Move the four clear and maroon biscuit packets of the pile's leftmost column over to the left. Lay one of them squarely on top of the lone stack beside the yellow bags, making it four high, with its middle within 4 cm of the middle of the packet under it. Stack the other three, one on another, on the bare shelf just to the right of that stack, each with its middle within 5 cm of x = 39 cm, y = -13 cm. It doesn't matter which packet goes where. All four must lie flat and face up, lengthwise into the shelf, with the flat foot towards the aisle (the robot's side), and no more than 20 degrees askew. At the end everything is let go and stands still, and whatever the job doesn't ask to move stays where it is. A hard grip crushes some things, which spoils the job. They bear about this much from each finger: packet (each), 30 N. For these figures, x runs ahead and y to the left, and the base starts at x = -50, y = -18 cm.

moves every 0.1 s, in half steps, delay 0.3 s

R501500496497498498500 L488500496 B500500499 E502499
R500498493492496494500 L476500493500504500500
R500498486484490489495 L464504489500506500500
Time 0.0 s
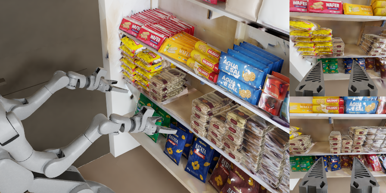C534 R534776591575543550556500417118e395755513 L467777688576545547555495417119e329755608 E500527

R499502477479486485495 L458506488501506503500
R503504468474484482492 L457506485501506503500
R501502467470484479495 L456506486499506502500
R504498466469484478493 L456506486499506502500
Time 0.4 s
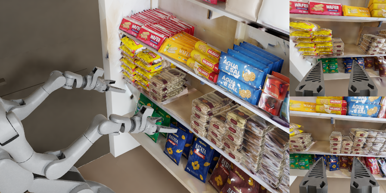C534 R534775589575542551560489421114e397756508 L461777686577544545552496415119e324756608 E500527

R504498466470482479495 L456506486499506502500
R505498465470482479493 L457506485500506500500
R505500465469482478495 L457506485500506500500
R503500468469482478493 L457506485499506502500
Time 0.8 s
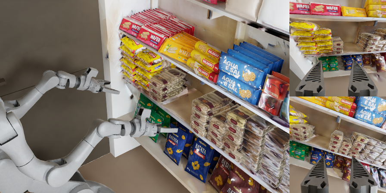C534 R535774583574543551566463435103e402757494 L452777684579545542549496413119e315758608 E500527

R503498468470482479495 L456504486501506503500
R501498467470482479493 L457504485501508503500
R501498467470482479495 L457506485500508500500
R500500468469482478493 L457506485500506500500
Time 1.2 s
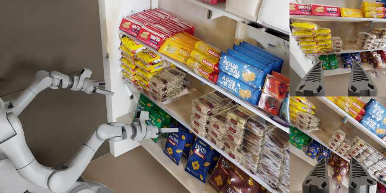C534 R535773578574543552567444451095e407755482 L445777681580545539545497411119e307759607 E500527

R502500470469482478495 L460502484500506500500
R502500470470482479493 L460500484500506500500
R503500468470482479495 L460502484502506501500
R500502468469480481493 L461502483502508501500
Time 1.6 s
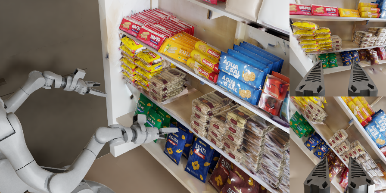C534 R536772572574542552561425475084e411750469 L436777678582545535541497409119e297758606 E500527

R499502470469480481495 L460500484500508500500
R499502480480488486500 L475500490
R497504483484490489495 L478500490
R496504485482488487495 L478498490500504500500
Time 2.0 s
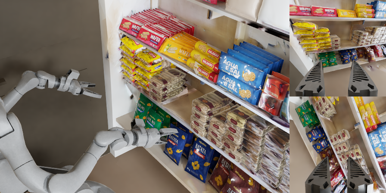C534 R536771567573543553552415497076e414745459 L428777676583546532537498407119e290758605 E500527

R498502482481488489500 L475500490
R496504488487494494500 L486498493
R497504491490494493500 L490498493500504500500
R496504492490494493500 L490498493
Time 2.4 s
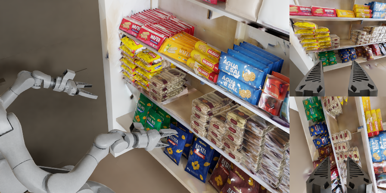C534 R536770565573543553545411510071e415741454 L424778675583546531536498407119e285757604 E500527

R498504489489494495500 L487498494
R497504491489494495500 L489498492501504498500
R497502493492494494500 L490496493
R497502493492494494495 L495498497
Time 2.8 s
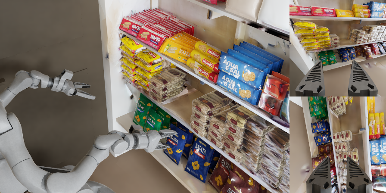C534 R536770563573543553541410516071e416738452 L422778674583546530535498406119e283756603 E500527

R497504491490492493495
R497504493493494495500
R497504498
R497502501
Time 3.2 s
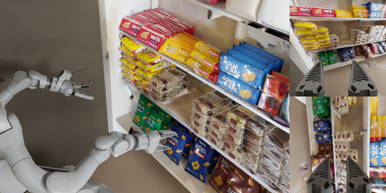C534 R536770562573543553537410523066e417736450 L421778673584546529534499406119e281756603 E500527

R499502502
B504502500
B509505500
B513507500
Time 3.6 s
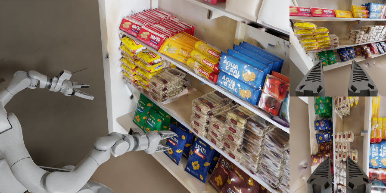C534 R536770562573543553536410524066e417735449 L421777673584545529533498406119e281756603 E500527

B517509500
B519510499
B520510500
B520510500
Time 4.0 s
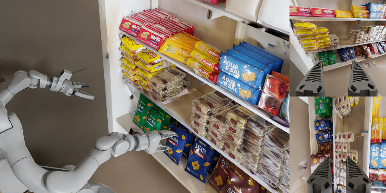C534 R537771563572544553536410525066e418735450 L422777675584545529533498406119e282756605 E500527

B520510500
B520511500
B520511500
B520511500
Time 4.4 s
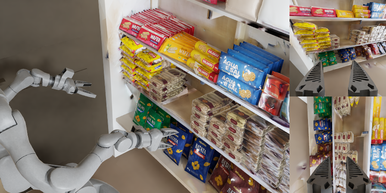C534 R539771568573544553536410525066e420735455 L425777679584545529533498406119e284756609 E500527

B520511500
B520511500
B520510500
B520510500
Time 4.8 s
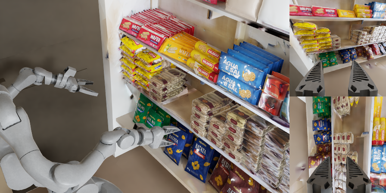C534 R542771573572544553536410525066e423735459 L427777684584545529533498406119e287756614 E500527

B520510500
B519511500
B519511500
B520511500
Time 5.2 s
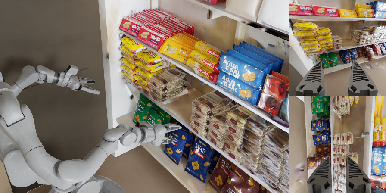C534 R544771577572544553536410525066e425735464 L430777688584545529533498406119e289756618 E500527

B520511500
B520511499
B520511500
B520510500
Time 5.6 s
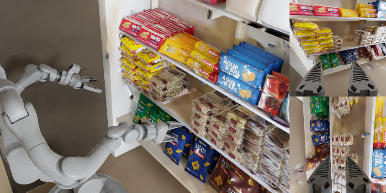C534 R546771581573544553536410525066e427735468 L431777692584545529533498406119e291756622 E500527

B520510500
B520510500
B520511500
B520511500
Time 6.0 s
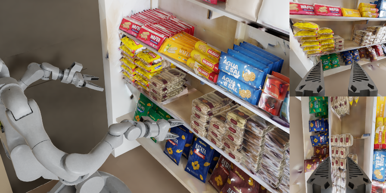C534 R548771585573544553536410525066e429735472 L434777696584545529533498406119e293756626 E500527

B520511500
B520511500
B520511500
B520510500
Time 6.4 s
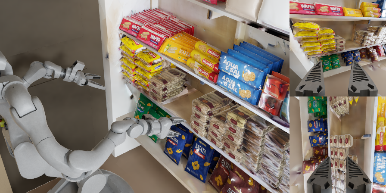C534 R551771590573544553536410525066e432735477 L436777701584545529533498406119e296756631 E500527

B520510500
B520510500
B519511500
B519511500
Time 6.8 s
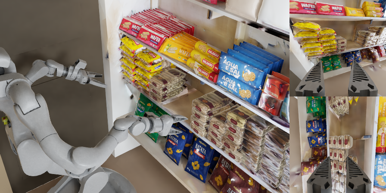C534 R553771594573544553536410525066e434735481 L439777705584545529533498406119e298756635 E500527

B519511500
B520511500
B520510500
B520510500
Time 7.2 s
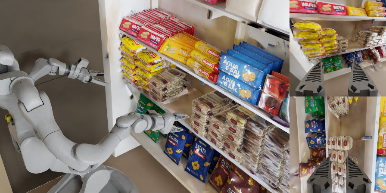C534 R555771598573544553536410525066e436735485 L441777710584545529533498406119e300756639 E500527

B520510500
B520511500
B520511500
B520511500
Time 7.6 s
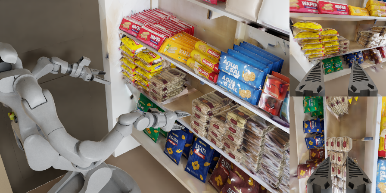C534 R558771603573544553536410525066e439735490 L443777714584545529533498406119e303756644 E500527

B520511500
B520511500
B520511500
B520511500
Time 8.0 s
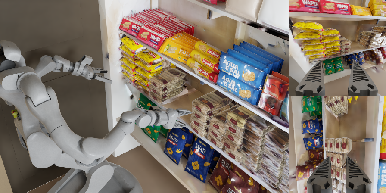C534 R560771608573544553536410525066e441735494 L446777719584545529533498406119e305756649 E500527

B520510500
B520510500
B520510500
B520510500
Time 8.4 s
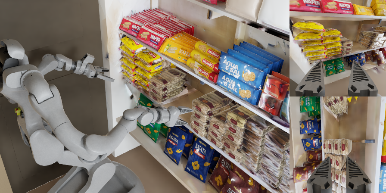C534 R562771611573544553536410525066e443735498 L448777723584545529533498406119e307756652 E500527

B520511500
B520511500
B520511500
B520511500
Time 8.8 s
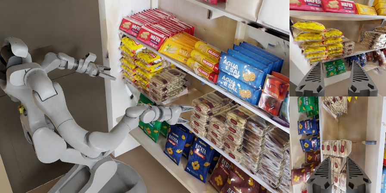C534 R565771616573544553536410525066e446735503 L450777728584545529533498406119e310756657 E500527

B520511500
B519511500
B519511500
B519510500
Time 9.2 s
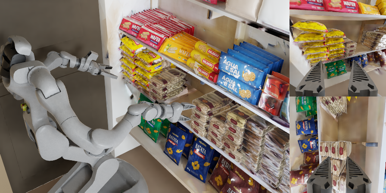C534 R567771620573544553536410525066e448735507 L452777731584545529533498406119e312756661 E500527

B520510500
B520510500
B516508500
B511506500
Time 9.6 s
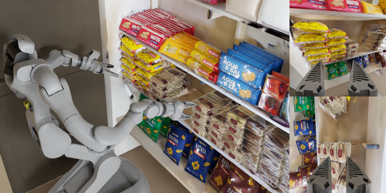C534 R569771624573544553536410525066e450735511 L455777736584545529533498406119e314756665 E500527

B507504500
hold
hold
hold
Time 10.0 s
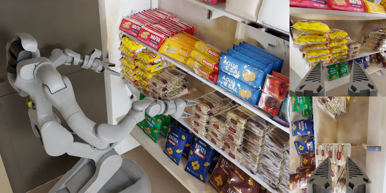C534 R571771628573544553536410525066e452735514 L456777739584545529533498406119e316756668 E500527

hold
R503500502499500502500
R508498506498502503500
R518498513497500505500
R530494516495500507500
R532496520495500507500
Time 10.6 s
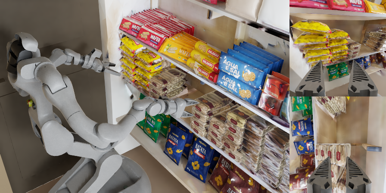C534 R572771629572545553537411526066e454735517 L457777739584545529533498406119e316756669 E500527

R533496523497502505500
R524500519497502505500
R517498514
R510504507
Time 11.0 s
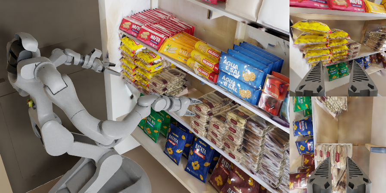C534 R577772632570550551541413528066e457736522 L457777739584545529533498406119e316756669 E500527

R503516502
R498518499
R497516498
R490514493
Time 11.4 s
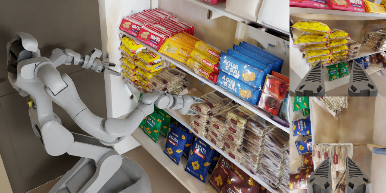C534 R580773633570551550542414529066e459736526 L457777739584545529533498406119e316756669 E500527

R485514490
R483514486
R484512484
R485512483
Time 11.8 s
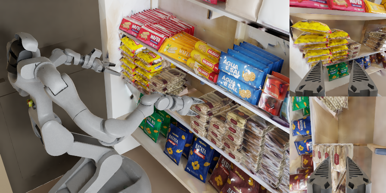C534 R579774634570550551541413528066e458737525 L457777739584545529533498406119e316756669 E500527

R485512483
R485512483
R485512483
R494504491505500493500
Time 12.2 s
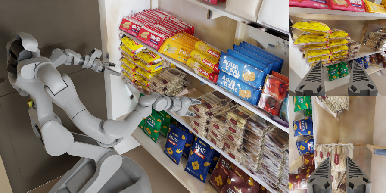C534 R576774632570550551541413529066e456737522 L457777739584545529533498406119e316756669 E500527

R502496497513500482500
R504496501518500478500
R501504503518500478500
R501510506518502478500
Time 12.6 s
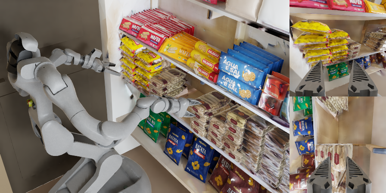C534 R576772631573543553535410525066e454738521 L457777739584545529533498406119e316756669 E500527

R500514507518502478500
R495518507508500488495
R494516501501500498495
R497506498500500500491
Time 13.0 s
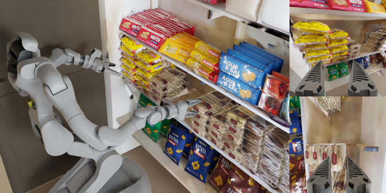C534 R577770632579522557518402512066e448743521 L457777739584545529533498406119e316756669 E500527

R497506498500500500491
R498506496500500500491
R498504499500500500491
R498502499500500500491
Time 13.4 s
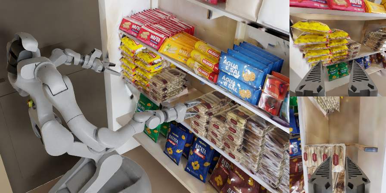C534 R576772633579521557517402511052e446745522 L457777739584545529533498406119e316756669 E500527

R498502499500500500491
R500502500500500500495
R501500498500500500495
R499490502500500500495
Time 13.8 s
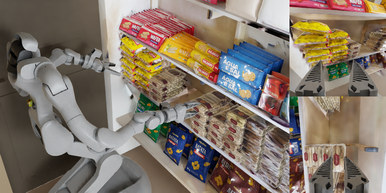C534 R576772633579521557517402511048e446745522 L457777739584545529533498406119e316756669 E500527

R495480507500500500505
R495472507
R501466503
R503476499
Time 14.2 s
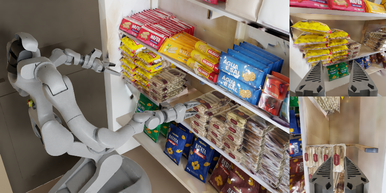C534 R575772634579521558518402511048e446745521 L457777739584545529533498406119e316756669 E500527

R505486496
R506490495
R506492495
R504494498
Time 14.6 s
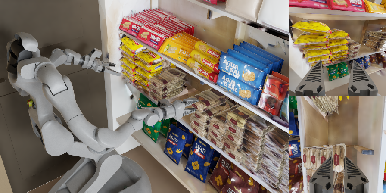C534 R574769635579521558518402511048e447744521 L457777739584545529533498406119e316756669 E500527

R504496498
hold
hold
hold
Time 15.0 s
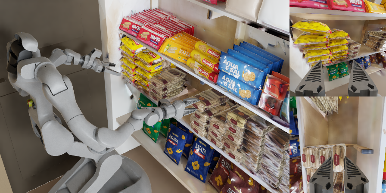C534 R574768634579521557517402511048e447745521 L457777739584545529533498406119e316756669 E500527

hold
R492498512
R483496525
R467496550
R458496564502496501500
R465492554
R466494552
R461496560
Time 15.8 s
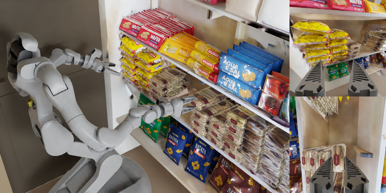C534 R570767641579521558517402512048e446746524 L457777739584545529533498406119e316756669 E500527

R461494560
R463490560
R458492564502498501500
R462490559
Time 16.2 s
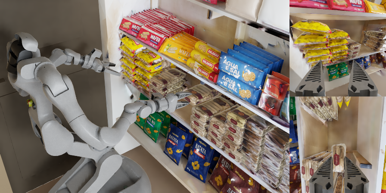C534 R564766651579521558517402512048e446749530 L457777739584545529533498406119e316756669 E500527

R462488559
R458490564500498500500
R461492560
R465490558
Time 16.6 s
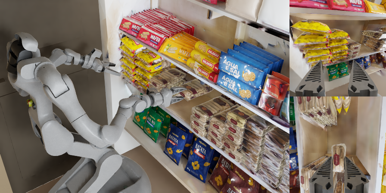C534 R556765663578521559517402512048e445752538 L457777739584545529533498406119e316756669 E500527

R461492563502498501500
R462492559
R462492559
R458494564500496500500
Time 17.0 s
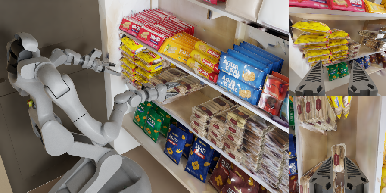C534 R549764674578521559517402512048e445754546 L457777739584545529533498406119e316756669 E500527

R462492559
R463492557
R458498564
R461498560
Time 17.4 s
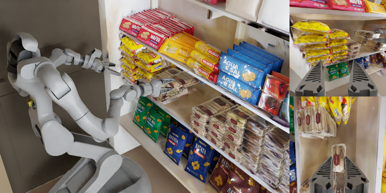C534 R543763684577521561517402513048e444755554 L457777739584545529533498406119e316756669 E500527

R461498560
R457502562502498501500
R459502559
R459500559501496498500
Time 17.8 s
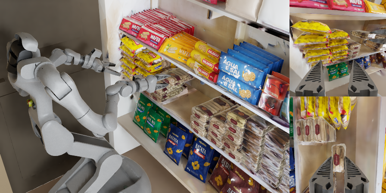C534 R536763694577521560517402513048e442755563 L457777739584545529533498406119e316756669 E500527

R458500561
R459500559
R466500549
R471502541
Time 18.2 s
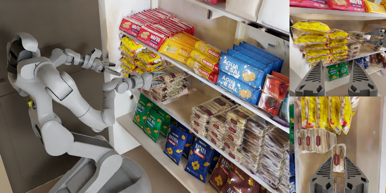C534 R529765705576522561517402513048e438754572 L457777739584545529533498406119e316756669 E500527

R474504533
R478504528
R481504524
R485502519
